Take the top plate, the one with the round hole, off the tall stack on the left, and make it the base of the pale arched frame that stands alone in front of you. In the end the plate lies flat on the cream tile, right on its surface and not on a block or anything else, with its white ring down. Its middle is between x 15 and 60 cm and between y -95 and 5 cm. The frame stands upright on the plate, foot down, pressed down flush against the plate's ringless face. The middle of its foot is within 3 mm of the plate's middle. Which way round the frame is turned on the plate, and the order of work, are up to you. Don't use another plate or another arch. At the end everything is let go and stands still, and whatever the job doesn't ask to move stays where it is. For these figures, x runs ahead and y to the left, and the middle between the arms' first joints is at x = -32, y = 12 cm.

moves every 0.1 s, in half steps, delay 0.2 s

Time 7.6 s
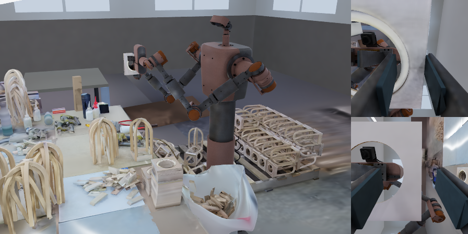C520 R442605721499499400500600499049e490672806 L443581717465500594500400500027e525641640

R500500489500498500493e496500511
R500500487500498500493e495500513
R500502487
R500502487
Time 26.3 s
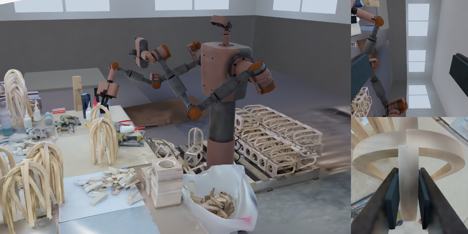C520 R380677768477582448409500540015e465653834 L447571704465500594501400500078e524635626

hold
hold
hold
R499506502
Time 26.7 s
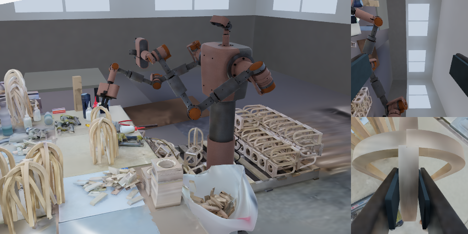C520 R380678768477582448409500540015e466653834 L447571704465500594501400500078e524635626

R499510504
R499510504
R499512502
R500512500
R500512500
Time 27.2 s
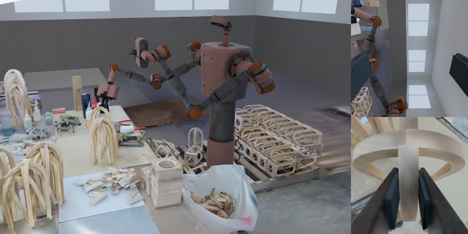C520 R380680768477582448408500540015e466654834 L447571704465500594501400500078e524635626

R500512500
R501512498
R500512500
R500510500
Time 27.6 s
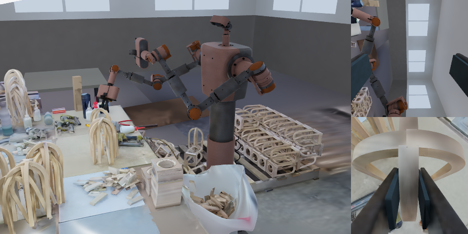C520 R379682769477582448409500541015e467655834 L447571704465500594501400500078e524635626

R500510500
R500512500
R500512500e506508489
R500512500e506508489
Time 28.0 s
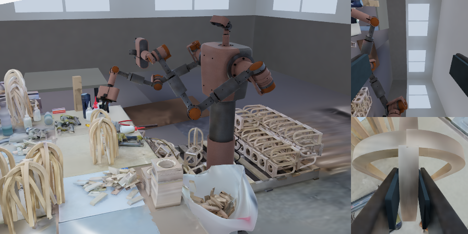C520 R379684769477582448409500541015e467655834 L447571704465500594501400500078e524635626

R501512498
R500500500
R500500500
R500504500
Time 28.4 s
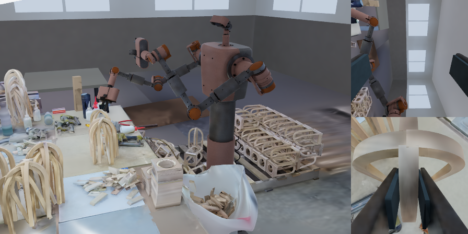C520 R379684768476581447409500541015e468656833 L447571704465500594501400500078e524635626

hold
R502504501500500500526
R502504501500500500526
R502504501500500500514
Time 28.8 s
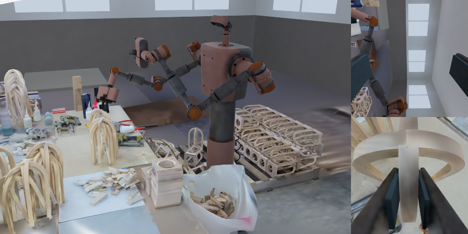C520 R379685768476581447409500541026e468656833 L447571704465500594501400500078e524635626

hold
hold
hold
R511462523500500500519
R521426548500500500518
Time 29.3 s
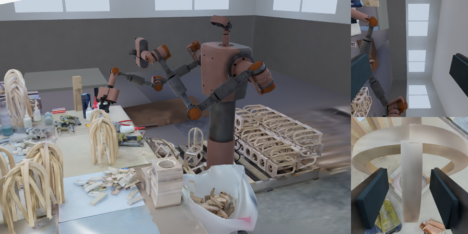C520 R379685768477581447409500541040e468656834 L447571704465500594501400500078e524635626

R521412557500500500523
R521412557499500502519
R511446534499500502505
R502484511
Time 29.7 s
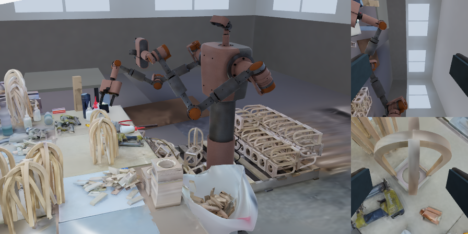C520 R385670778477582447408500540078e467654838 L447571704465500594501400500078e524635626

hold
hold
hold
hold
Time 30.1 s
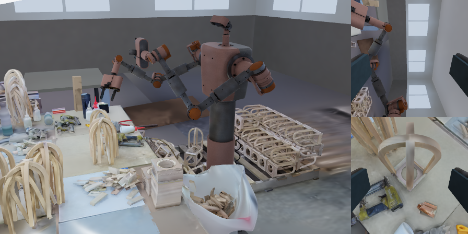C520 R384667780476581447408500540078e466653840 L447571704465500594501400500078e524635626

hold
hold
hold
hold
